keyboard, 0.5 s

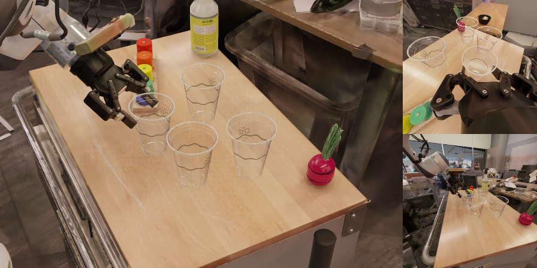R -114 736 952, 73 57 -38, -46 0 -89, 75. Camera 819, 0 64 77, 100 0 0

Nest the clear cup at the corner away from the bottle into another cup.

> d1 r41 q2 x1
